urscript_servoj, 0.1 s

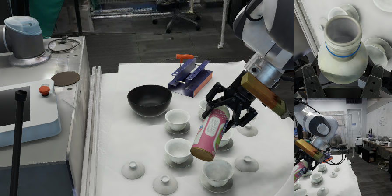R joints 3 5 -11 -127 38 109 -26, 471 71 169, -18 61 -77, -11 -79 -60, 66. Camera -253 203 732, 83 6 -55, 5 -100 -4
servoj([0.0542, 0.0789, -0.1990, -2.2199, 0.6588, 1.9071, -0.4516])
rq_move(56)

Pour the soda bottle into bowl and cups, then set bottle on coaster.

servoj([0.0091, 0.3150, -0.2027, -1.9886, 0.6873, 1.6594, -0.3916])
rq_move(176)
